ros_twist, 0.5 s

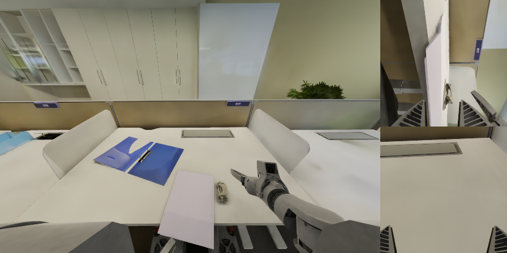R 223 -248 117, 81 -10 -58, -12 -99 0, 119. L -10 96 22, 82 -57 -7, 6 -4 100, 40. Base. Camera -122 26 582, 87 0 -50, 0 -100 0

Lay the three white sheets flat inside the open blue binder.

right_twist: {linear: {x: 0.000, y: 0.000, z: 0.000}, angular: {x: 0.00, y: 0.00, z: 0.00}}
right_gripper: {position: 0.120}
left_twist: {linear: {x: -0.001, y: -0.019, z: -0.020}, angular: {x: 0.00, y: 0.00, z: 0.00}}
left_gripper: {position: 0.042}
cmd_vel: {linear: {x: 0.000, y: 0.000}, angular: {z: 0.000}}
